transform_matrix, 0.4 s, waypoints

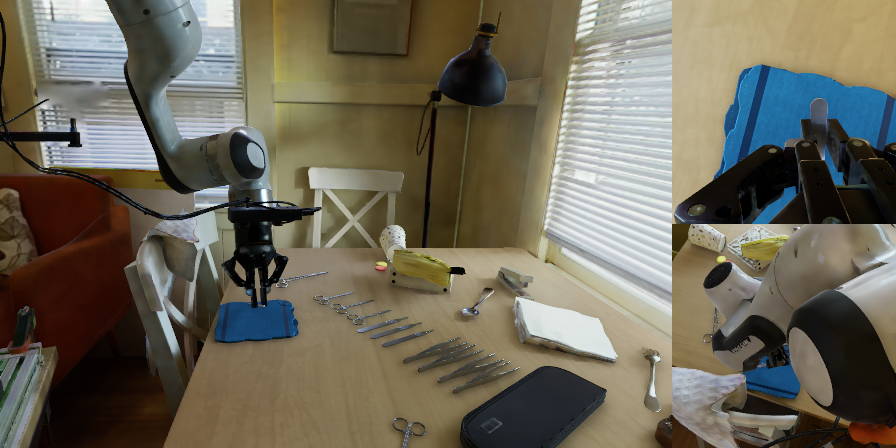R 460 164 57, -4 -39 -92, -100 2 4, 12. Camera 252 -579 432, 43 86 -27, 90 -44 3
matrix: -0.005 -0.999 -0.045 0.460 -0.919 0.022 -0.394 0.164 0.395 0.039 -0.918 0.057; gripper: 0.012

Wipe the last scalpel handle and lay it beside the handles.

matrix: -0.014 -1.000 -0.005 0.468 -0.913 0.015 -0.407 0.161 0.407 -0.001 -0.914 0.062; gripper: 0.000
